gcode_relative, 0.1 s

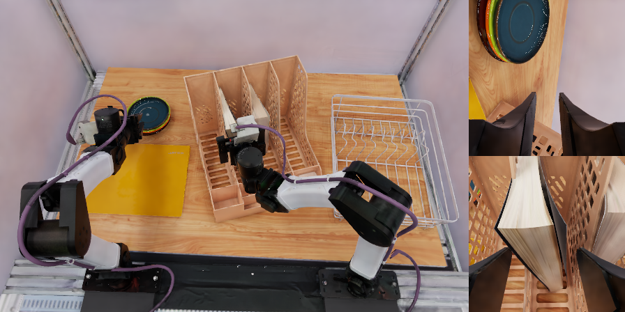R 354 16 162, 95 28 -11, 28 -96 1, 71. L 420 308 148, 84 14 -53, 53 4 85, 20. Camera -189 -7 953, 52 3 -85, 3 -100 -2

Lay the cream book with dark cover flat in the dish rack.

T1 G91 G1 X2.1 Y-5.2 Z0.2 A0.0 B0.0 C0.0 S47.4
T2 G91 G1 X0.0 Y0.0 Z0.0 A0.0 B0.0 C0.0 S19.9
